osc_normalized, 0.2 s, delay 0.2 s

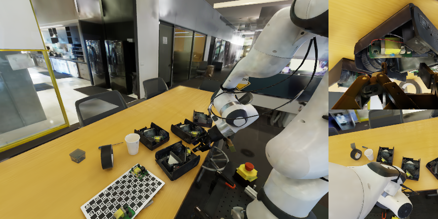R 368 -97 107, 57 37 -74, -53 85 2, 49. Camera 117 462 603, 59 -68 -42, -74 -67 4

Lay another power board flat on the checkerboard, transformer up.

[0.000, 0.002, 0.001, -0.001, -0.005, 0.001, -0.16]
